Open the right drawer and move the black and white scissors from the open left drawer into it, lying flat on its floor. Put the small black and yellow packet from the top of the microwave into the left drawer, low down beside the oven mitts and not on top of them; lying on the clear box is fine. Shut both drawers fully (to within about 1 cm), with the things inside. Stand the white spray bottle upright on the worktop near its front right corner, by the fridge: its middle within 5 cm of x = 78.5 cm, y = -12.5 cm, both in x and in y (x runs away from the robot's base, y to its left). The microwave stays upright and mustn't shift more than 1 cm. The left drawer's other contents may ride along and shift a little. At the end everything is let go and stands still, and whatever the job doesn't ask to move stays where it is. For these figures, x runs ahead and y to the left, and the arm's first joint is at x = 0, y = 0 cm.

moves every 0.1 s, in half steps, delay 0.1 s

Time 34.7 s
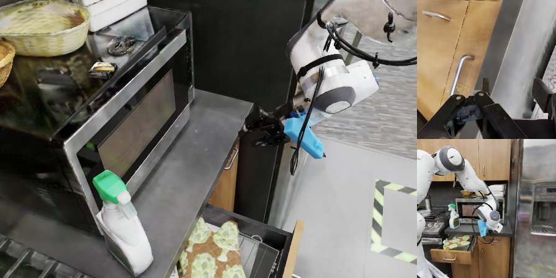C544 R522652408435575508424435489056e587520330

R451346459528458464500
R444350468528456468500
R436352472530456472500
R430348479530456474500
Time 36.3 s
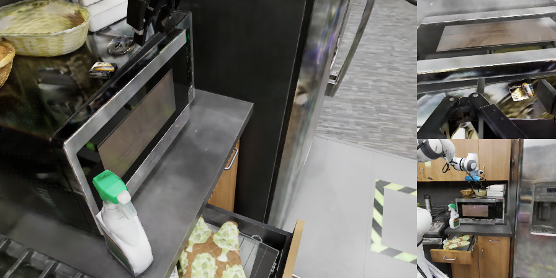C544 R467577393469594511455495411065e582513312

R382512502509486489500
R412508506508488493500
R444504508506492496500
R464500504502494498500
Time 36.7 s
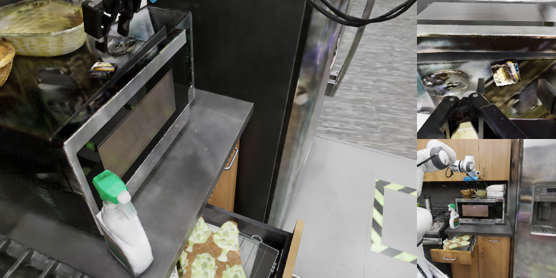C544 R454578393472595513460500409065e571522316

R478500501
R484500499
R486502499
R488504499
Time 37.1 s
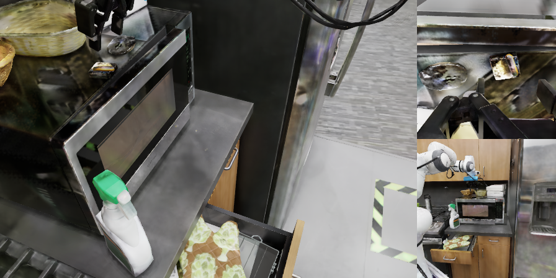C544 R453578393472595513460501408065e569524317

R488506501
R490506501
R494504500
hold
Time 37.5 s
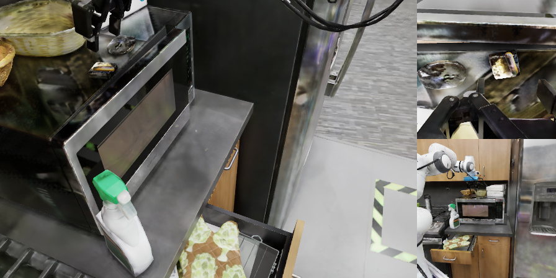C544 R451579393473595513461501408065e568525318

hold
R502496498
R502498498
R502498496
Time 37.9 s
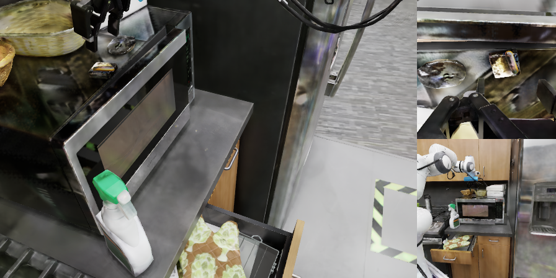C544 R451578394473595513461501408065e567526318

R502500496
R502500496
R504500498
hold
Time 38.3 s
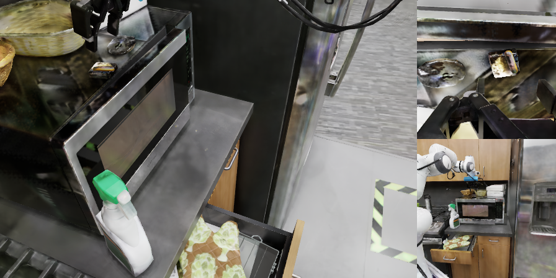C544 R451578393472595513461501408065e567526318

hold
R498510498500478500500
R494520496500456500500
R488544499500450500500
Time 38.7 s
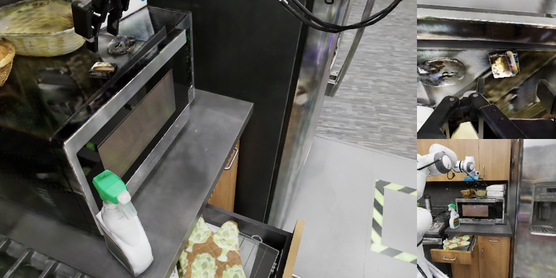C544 R451579393472595510473502404065e567526319

R484564503498454500500
R480578505498470502500
R476582506498484502500
R476566506500494504500
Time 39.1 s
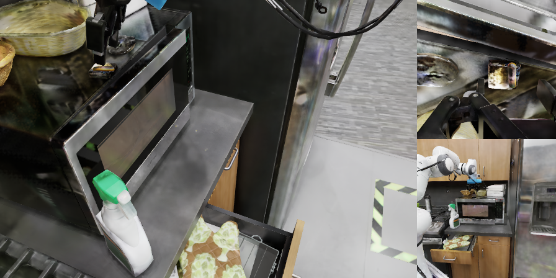C544 R451588393472596504488501401065e566528321

R478548503
R482528503500500506500
R486512503500500506500
R488506503500500506500
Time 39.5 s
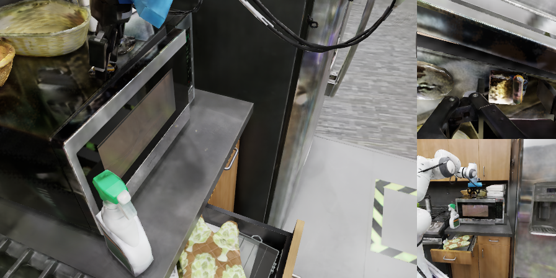C544 R449594394473596504489501401065e565530322

R488504503500500506500
R488506503500502506460
R488506503500502506460
R490506503500502504460
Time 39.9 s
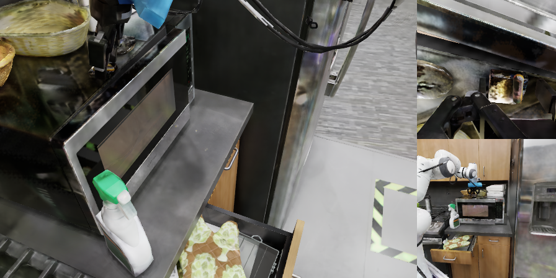C544 R449594394472596504490501401052e565530322

R492508503500502504460
R492508503500502504460
R494508502500500504460
R500490500500500502460
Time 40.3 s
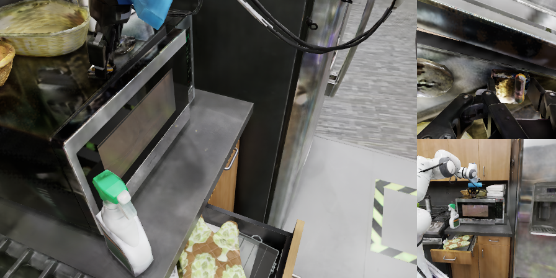C544 R448594394470595504489501401043e565530322

R504474500
R526448496
R546424493
R545428491
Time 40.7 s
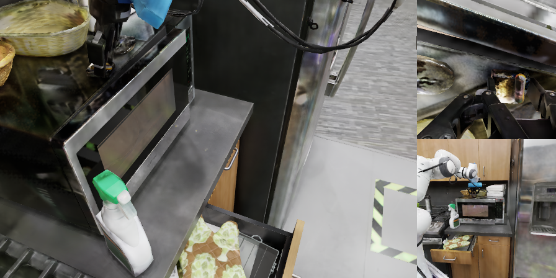C544 R448591395469595505489502401043e566529322

R543446487
R533470486
R525490486498498494490
R521496487498498494490
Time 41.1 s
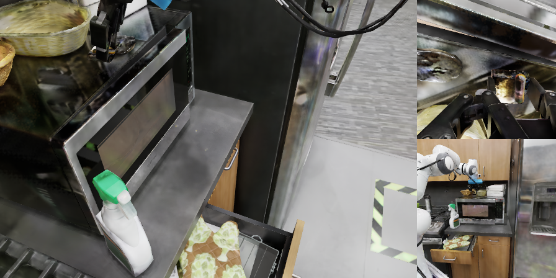C544 R451585394468595505489501401043e569526321

R517496491
R512492493
R508490497
R504494500
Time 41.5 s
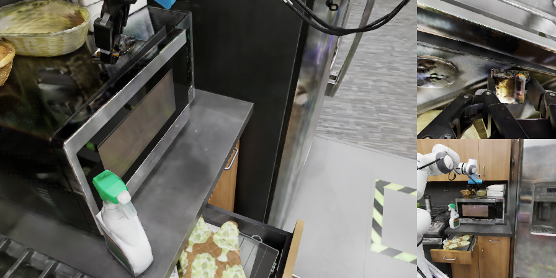C544 R453584393470595504489500401043e569525320

hold
R500502504
R498504504
R498502504
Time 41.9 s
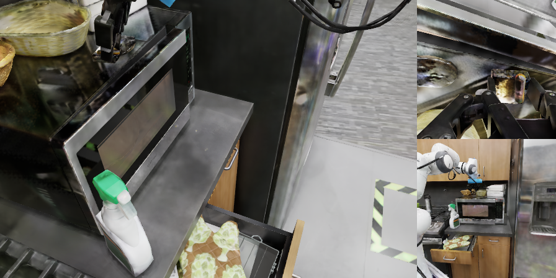C544 R454584393470595503489500401043e570524320

R498502504
R498502504
R498502504
R498502504
R496500504
R496500502
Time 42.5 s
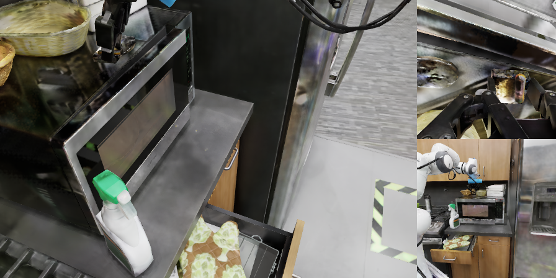C544 R454584393471595504490501401043e571523319

R496500502
R496500502
R496500502
R496500502
R510500493500502500490
R523502484500504498490
R561502456500508496490
R597500429498512494490
R635496399497518492490
R664492377495520490490
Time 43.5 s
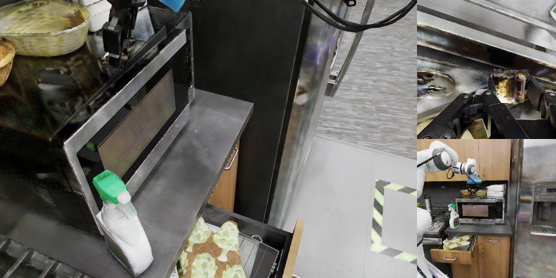C544 R463585386475597505486501401043e578516314

R676508370495520490490
R677526368495520492490
R668560380498520494490
R657586389498520494490
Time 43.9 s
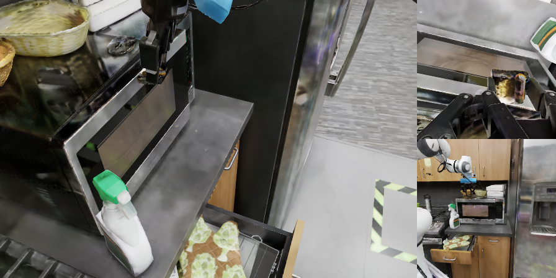C544 R482587373481598504479500402043e592507305

R638620404500518496490
R623642416500516496490
R609658424500514496490
R602666431500514496490
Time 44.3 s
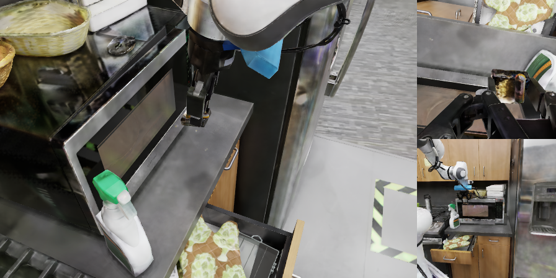C544 R502610361486599504473500404043e603503299

R596668435500514498490
R592666438502514498490
R590666440502514498490
R586668442502514496490
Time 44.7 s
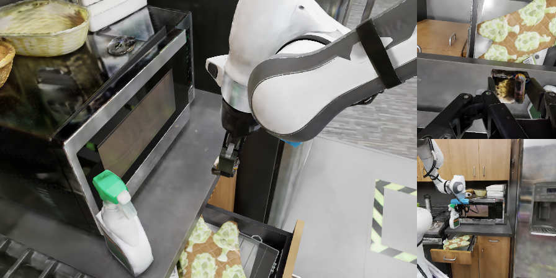C544 R514632354488599504469500405043e603503299

R581668446500514496490
R573670451500514496490
R559666460500514498490
R548664465500512500490
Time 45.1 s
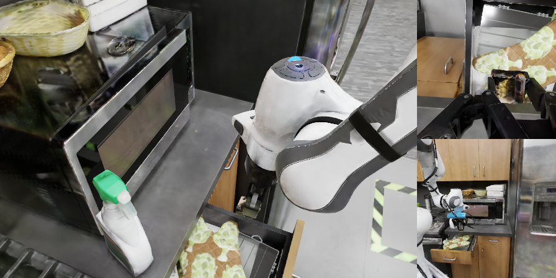C544 R526656347492600505465502406043e593506303

R532660474498510500490
R523658482498506502490
R518656493
R512656497
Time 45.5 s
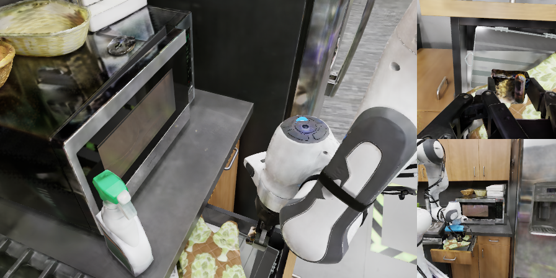C544 R532679343493600505463502407043e578516313

R504634500
R498612500
R492580501
R490554501
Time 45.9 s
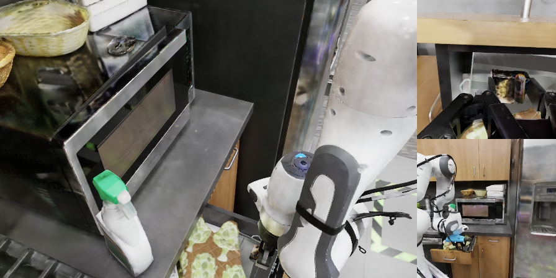C544 R534696342493600505462502407043e567529322

R488528501
R490512503
R490504501
R492504501
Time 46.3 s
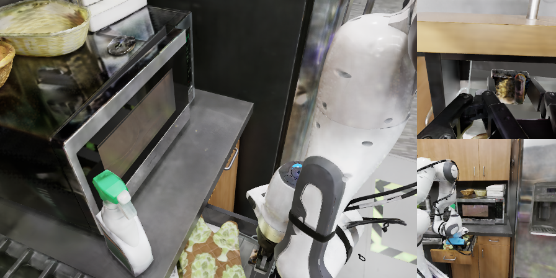C544 R534700343493600505462502407043e564533325

R494506498500502504514
R494506498498502502513
R496506498498502502513
R496504500498502502507
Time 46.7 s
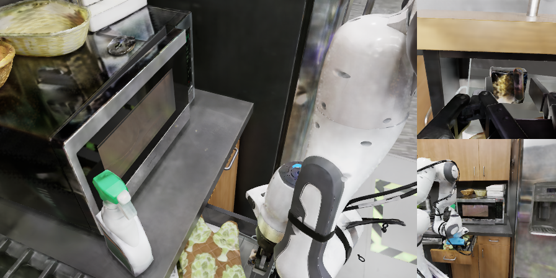C544 R533700343492600505462502407056e564534326

R498488500498504502500
R500472500498506500500
R502434500494508498500
R502396498492510497500
